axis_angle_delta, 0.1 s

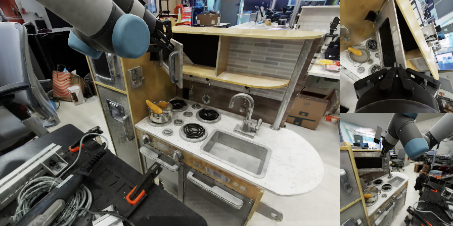R 735 71 457, 77 -13 -62, 48 -52 71, 1. Camera 260 -327 581, 64 54 -55, 63 -77 -3

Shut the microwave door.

position: 1.3 -1.0 0.1; rotation: -0.27 -0.24 0.93 1.0; gripper: 0.0
